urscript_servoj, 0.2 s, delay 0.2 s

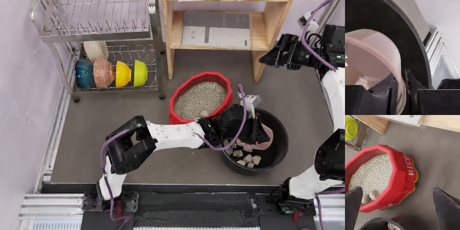R joints -9 90 86 -33 -44 7, 421 -245 275, 66 61 -43, 36 -77 -53, 85. L joints -66 113 77 13 7 -48, 193 -233 147, 26 -88 -39, -51 -47 72, 6. Camera -160 36 950, 48 5 -88, 3 -100 -4
servoj([-0.1552, 1.5770, 1.5065, -0.5756, -0.7760, 0.1232]) # right
rq_move(0) # right
servoj([-1.1463, 1.9751, 1.3417, 0.2343, 0.1296, -0.8332]) # left
rq_move(238) # left

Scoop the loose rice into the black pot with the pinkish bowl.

servoj([-1.2001, 2.0726, 1.5758, -0.1237, 0.0555, -0.4480]) # left
rq_move(255) # left
